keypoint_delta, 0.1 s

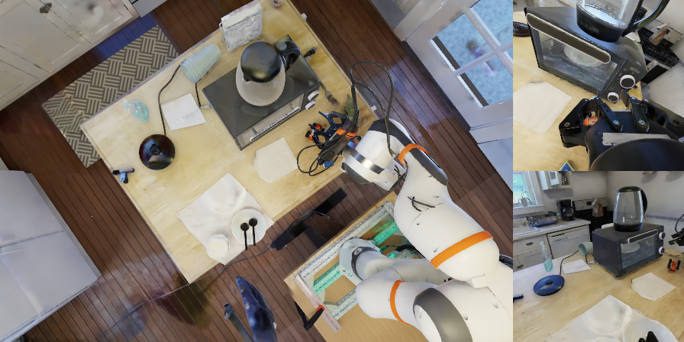R 220 960 223, -54 55 64, 58 -31 76, 50. Camera 1126, 1 100 4, 100 -1 0

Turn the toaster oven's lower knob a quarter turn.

R506549514508497523545501517
